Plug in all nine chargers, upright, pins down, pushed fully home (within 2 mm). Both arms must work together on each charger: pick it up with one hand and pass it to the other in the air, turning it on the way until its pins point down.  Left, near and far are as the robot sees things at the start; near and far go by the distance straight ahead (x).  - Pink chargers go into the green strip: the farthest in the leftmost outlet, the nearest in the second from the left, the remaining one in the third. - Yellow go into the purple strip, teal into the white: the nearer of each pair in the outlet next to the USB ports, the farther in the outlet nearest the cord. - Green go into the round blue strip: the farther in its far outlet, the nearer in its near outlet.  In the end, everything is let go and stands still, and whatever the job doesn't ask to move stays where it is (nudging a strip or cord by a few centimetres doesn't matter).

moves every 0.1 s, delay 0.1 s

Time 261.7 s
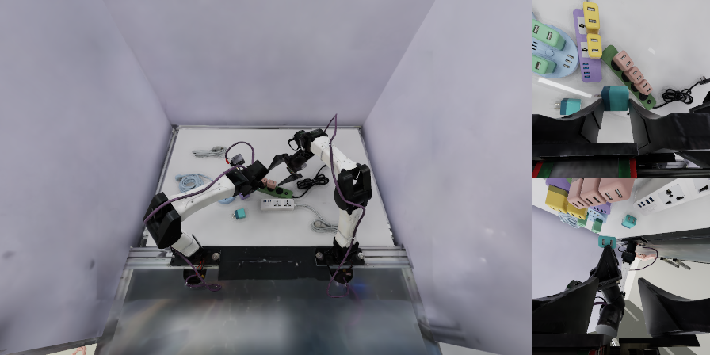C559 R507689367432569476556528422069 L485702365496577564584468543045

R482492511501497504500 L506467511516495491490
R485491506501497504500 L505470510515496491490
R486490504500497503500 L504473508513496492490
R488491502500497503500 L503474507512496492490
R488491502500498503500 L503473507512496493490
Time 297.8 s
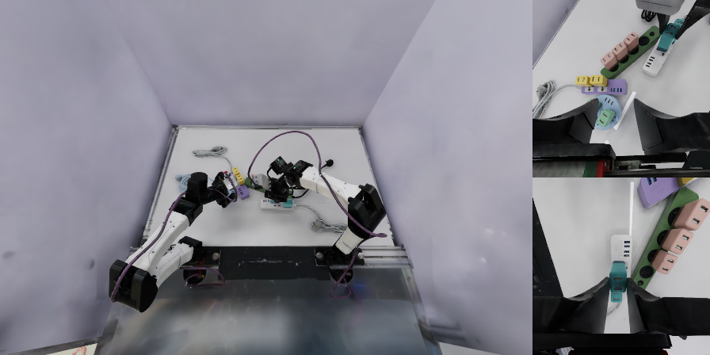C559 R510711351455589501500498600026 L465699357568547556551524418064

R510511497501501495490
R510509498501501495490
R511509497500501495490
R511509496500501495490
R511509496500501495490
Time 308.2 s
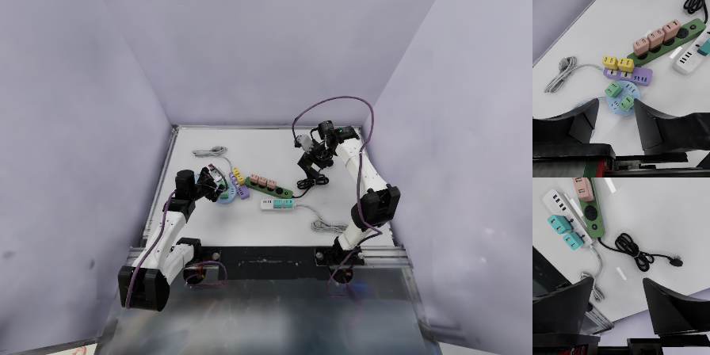C559 R551688375466592519551501586086 L449699365552548571569524432064

hold
hold
hold
hold
hold
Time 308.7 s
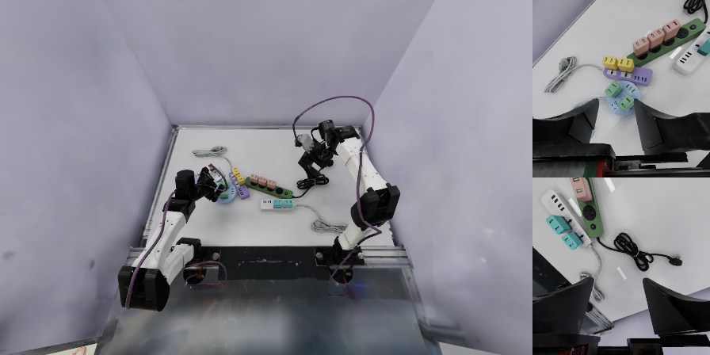C559 R551688375466592519551501586086 L449699365552548571569524432064

hold
hold
hold
hold
hold
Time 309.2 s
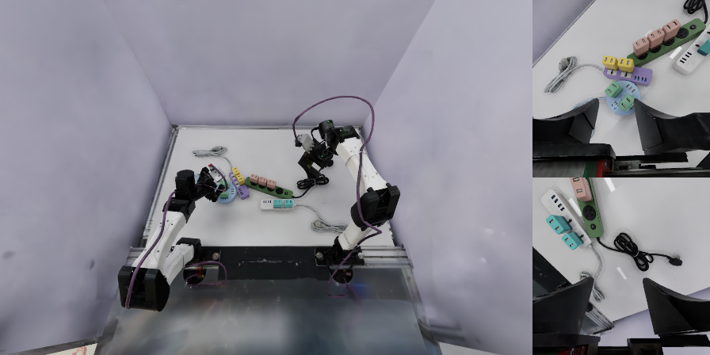C559 R551688375466592519551501586086 L449699365552548571569524432064

hold
hold
hold
hold
hold
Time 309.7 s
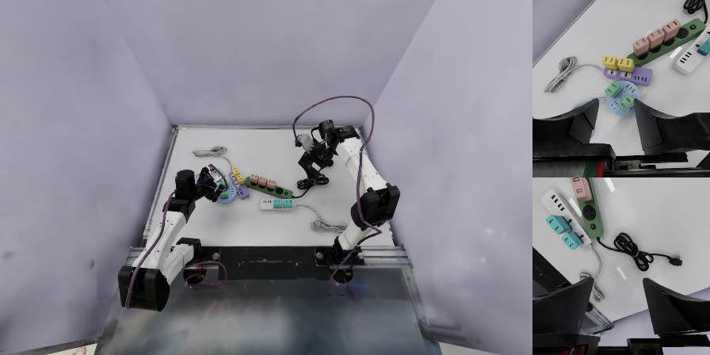C559 R551688375466592519551501586086 L449699365552548571569524432064

done
